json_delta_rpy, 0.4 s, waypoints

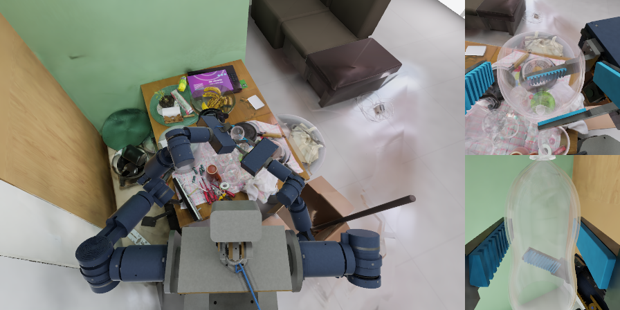R 486 -30 408, 67 74 1, -74 67 0, 46. L 484 -28 459, 42 -69 -59, -85 -52 0, 79. Camera -85 18 1288, 49 -3 -87, -2 -100 2

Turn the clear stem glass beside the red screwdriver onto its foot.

{"right": {"position": {"x": -0.4, "y": 0.5, "z": -0.2}, "rotation": {"roll": 0.0, "pitch": 0.1, "yaw": 0.2}, "grip": 0.00}, "left": {"position": {"x": 0.1, "y": 0.1, "z": -0.1}, "rotation": {"roll": 0.1, "pitch": 0.0, "yaw": 0.0}, "grip": 0.23}}
